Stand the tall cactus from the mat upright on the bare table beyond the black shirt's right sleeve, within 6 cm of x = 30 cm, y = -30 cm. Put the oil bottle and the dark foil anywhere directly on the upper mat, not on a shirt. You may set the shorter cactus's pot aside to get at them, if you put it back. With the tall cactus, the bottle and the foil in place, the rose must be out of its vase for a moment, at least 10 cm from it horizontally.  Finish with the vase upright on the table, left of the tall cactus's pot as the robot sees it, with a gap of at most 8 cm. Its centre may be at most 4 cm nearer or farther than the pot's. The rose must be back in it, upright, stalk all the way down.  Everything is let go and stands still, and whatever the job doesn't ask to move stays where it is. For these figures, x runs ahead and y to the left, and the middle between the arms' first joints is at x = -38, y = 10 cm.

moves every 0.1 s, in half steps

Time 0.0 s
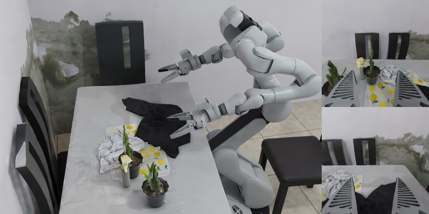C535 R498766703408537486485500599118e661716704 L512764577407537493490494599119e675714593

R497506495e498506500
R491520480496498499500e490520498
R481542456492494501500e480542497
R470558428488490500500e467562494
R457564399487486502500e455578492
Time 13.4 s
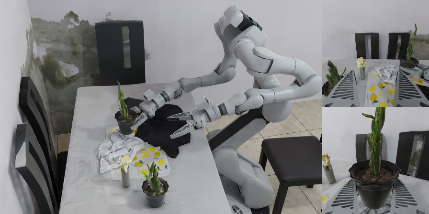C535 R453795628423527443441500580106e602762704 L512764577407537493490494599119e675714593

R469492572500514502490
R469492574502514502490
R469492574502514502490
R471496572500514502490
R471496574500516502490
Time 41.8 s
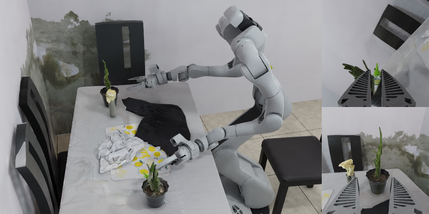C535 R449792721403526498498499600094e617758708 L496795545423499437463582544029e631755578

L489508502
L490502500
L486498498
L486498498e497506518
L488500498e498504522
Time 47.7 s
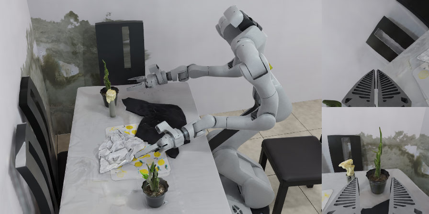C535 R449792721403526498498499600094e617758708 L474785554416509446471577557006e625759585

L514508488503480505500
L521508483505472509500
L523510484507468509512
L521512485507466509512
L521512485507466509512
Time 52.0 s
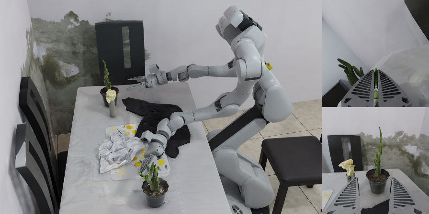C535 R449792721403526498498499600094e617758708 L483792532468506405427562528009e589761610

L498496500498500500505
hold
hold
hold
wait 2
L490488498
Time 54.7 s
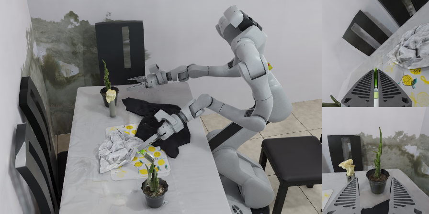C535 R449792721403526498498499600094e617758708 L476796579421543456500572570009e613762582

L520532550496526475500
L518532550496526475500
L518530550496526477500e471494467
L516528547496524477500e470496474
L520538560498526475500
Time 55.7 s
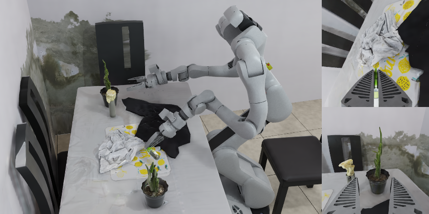C535 R449792721403526498498499600094e617758708 L482813600429567480548567557009e600759568

L506538513501506496500e544508530
L514538523503504494500
L507524516
L503518509
L503518509e535506532
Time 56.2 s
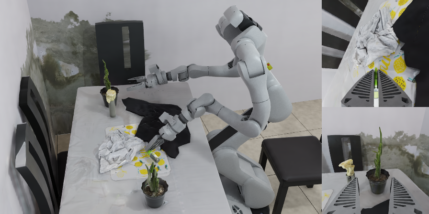C535 R449792721403526498498499600094e617758708 L483818602430569482550566556009e606760572

L505518509e538506537
L511524520503504496500
L506518511
L503514505e519502520
L503514507e520502524
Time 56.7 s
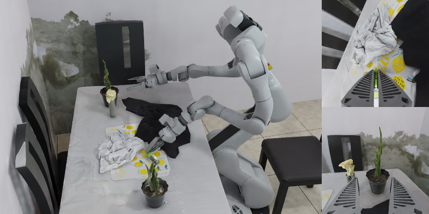C535 R449792721403526498498499600094e617758708 L483822601430569482550566556009e612761578

L506512513
L505506509
L501502504
L501502504
L501502504
L501502504
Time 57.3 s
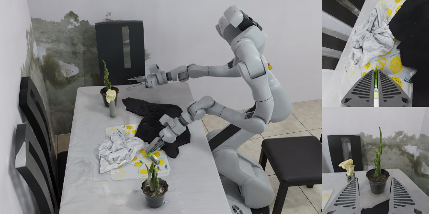C535 R449792721403526498498499600094e617758708 L483823602430569483551565556009e613761579

hold
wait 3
L500500500500500500518
L500500500500500500518
L500500500500500500511
hold
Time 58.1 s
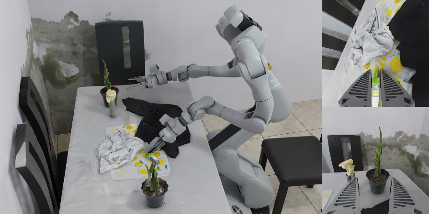C535 R449792721403526498498499600094e617758708 L483823603430569483551565556025e613761579

hold
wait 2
L508486501
L513474504
L515464496507490505500
L512460490512482510500e543498542
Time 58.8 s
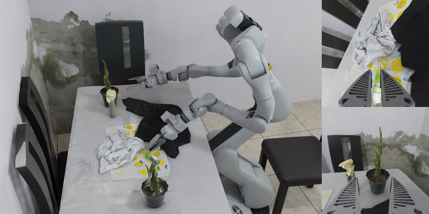C535 R449792721403526498498499600094e617758708 L485818603429568483549565558025e615761580

L508466489516476513500e553496560
L505472497518476515500
L503478496518478515500
L503478494516478513500
L503482496512484510500
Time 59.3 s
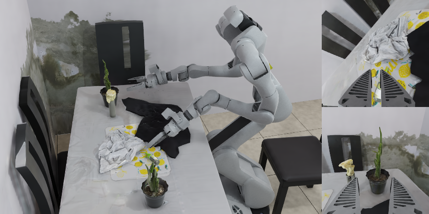C535 R449792721403526498498499600094e617758708 L486810600425561476526561575025e626760593

L500488498511488508500
L500494498506494503500
hold
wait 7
L498502500e502500500
L490510498503500505500e504498501
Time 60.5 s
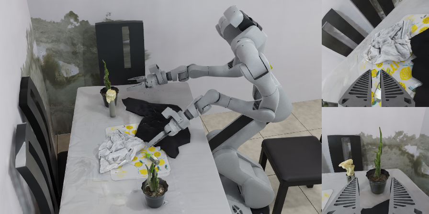C535 R449792721403526498498499600094e617758708 L486809599424560476521559578025e628759596

L479518494509498508500e508498503
L473524491514494511500e507498507
L471524483518488515500e508496510
L472524465521482518500e512496512
L480524442525476523500e514494513
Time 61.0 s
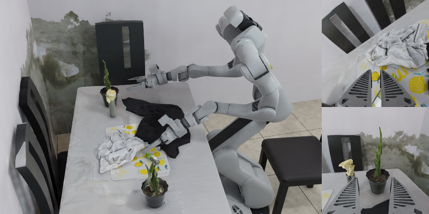C535 R449792721403526498498499600094e617758708 L479814593420555476508549587025e629758597

L492520417526468525500e518492513
L510518394526460525500e516492515
L528516375526454525500e515492517
L548520364525450523500e516492515
L564520367521450520500e514492515
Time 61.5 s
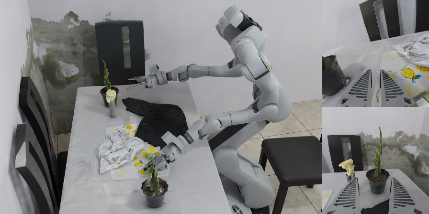C535 R449792721403526498498499600094e617758708 L486820560422544455461522589025e633756601

L572520380515456517500e512492512
L565518408512466512500e510494510
L544512445507478505500e507496507
L520506477502490502500e501498504
L507502493
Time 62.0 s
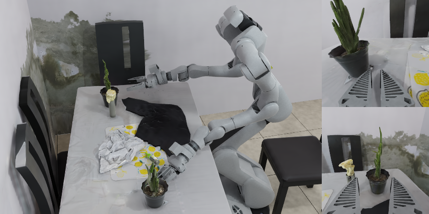C535 R449792721403526498498499600094e617758708 L497823544430542442442513580025e635755602

L505502497
L505500497
L503500496
L503500496
L502502498
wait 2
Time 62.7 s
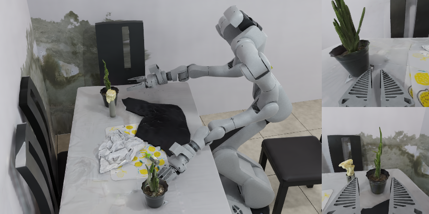C535 R449792721403526498498499600094e617758708 L497823543430542442441513580025e635756602

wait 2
L491502492500500500495
L484504487500500500495
L472506485500502500495e479512456
L467510482500502498495e475514447
L469506480498502498495
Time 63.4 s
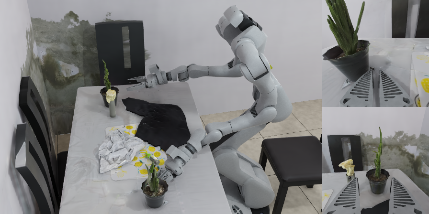C535 R449792721403526498498499600094e617758708 L492824539431542442441512579016e631758596

L474504487500502500495
L489504484500500500495
L497504481e497500469
L499506484e500500467
L501504482
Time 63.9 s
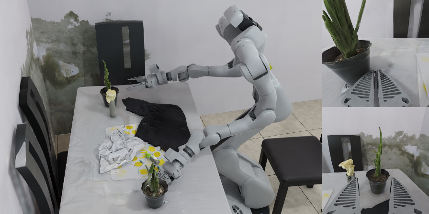C535 R449792721403526498498499600094e617758708 L491825535431542442440512579010e629759591

L500506488
L501510496
L497508508
L493508515
L490506521
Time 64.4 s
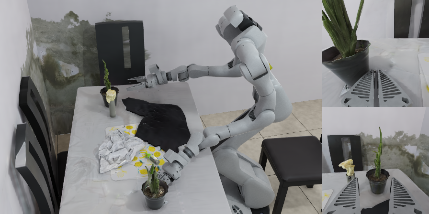C535 R449792721403526498498499600094e617758708 L490826535431541441440512579010e628759590

L490506525
L495500517
L499494508e504498490
L499494504504500503500e504498490
L500498498509496506500
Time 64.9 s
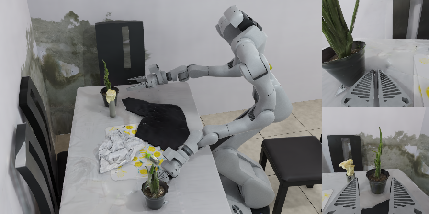C535 R449792721403526498498499600094e617758708 L489825537431542442439509579010e627759591

L498498498511494508511
L496496501510494510511
L496498501510496510511
L496500501510496510507e499500494
L496504501505498505500e496500487
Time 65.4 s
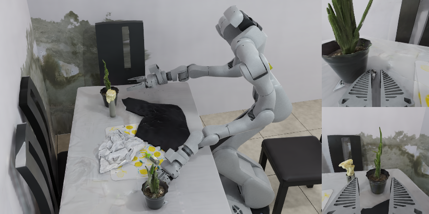C535 R449792721403526498498499600094e617758708 L489825536430542442435497576025e627759592

L498506500
L498508502
L497508504
L495504503500500500495
L495500503500500500495
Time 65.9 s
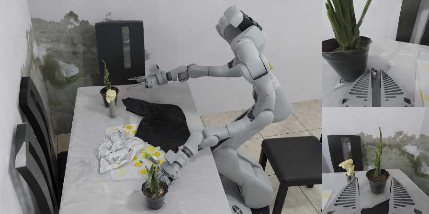C535 R449792721403526498498499600094e617758708 L489827536431542441435497576022e627759591

L497500504500500500495
L497500504500502500495
L497500504500502500495
L498500502500500500495
L500500502500500500495
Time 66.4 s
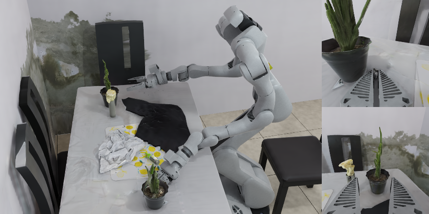C535 R449792721403526498498499600094e617758708 L489827536430542442435497576012e626759591

L500500502500500500495
hold
hold
hold
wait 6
L496488511
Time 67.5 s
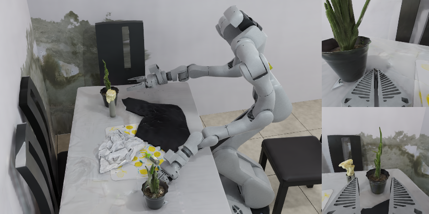C535 R449792721403526498498499600094e617758708 L488826537430542442435497576008e626759591

L492474525
L490474543
L492480556502502498500
L489486563505504495500e497500504
L485490562506506491500e492502497
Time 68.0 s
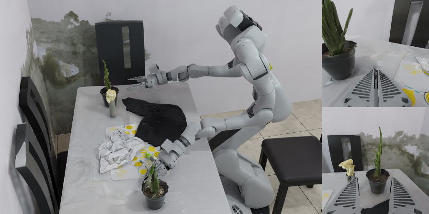C535 R449792721403526498498499600094e617758708 L485821550430544444436497577008e626760594

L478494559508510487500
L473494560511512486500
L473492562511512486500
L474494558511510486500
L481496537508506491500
